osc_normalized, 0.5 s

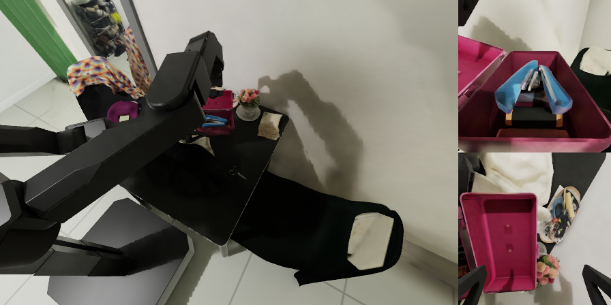R 652 -210 284, 27 27 -92, 79 49 37, 100. L 534 -232 173, 54 -84 -9, -84 -54 0, 86. Camera 129 -572 805, 46 25 -85, 48 -88 0

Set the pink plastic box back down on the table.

[-0.257, -0.225, -0.079, -0.121, 0.169, -0.005, 0.51, 0.000, 0.000, 0.000, 0.000, 0.000, 0.000, -0.20]
